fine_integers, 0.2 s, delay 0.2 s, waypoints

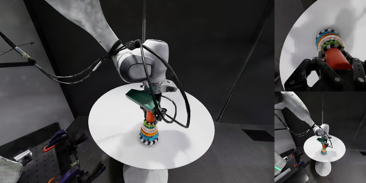R 545 -209 132, 0 0 -100, 2 100 0, 61. Camera 252 -419 488, 61 63 -48, 72 -70 -1
54547,-20918,13221,-250,-31411,22,6111

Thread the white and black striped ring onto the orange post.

54319,-20818,13271,-194,-31373,18,2076
